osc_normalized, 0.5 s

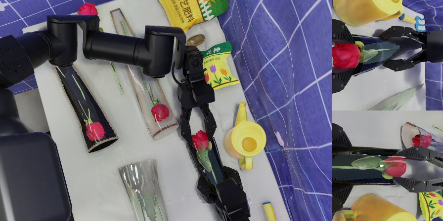R 418 -96 26, -4 61 -79, 100 6 0, 64. L 411 17 48, -8 -77 -63, -100 9 2, 45. Camera 281 -66 1106, 6 18 -98, 95 -31 0

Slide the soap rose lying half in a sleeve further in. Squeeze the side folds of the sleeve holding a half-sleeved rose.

[0.002, 0.003, 0.002, 0.000, 0.000, 0.000, -0.03, -0.006, 0.108, -0.026, -0.158, 0.006, -0.072, 0.14]
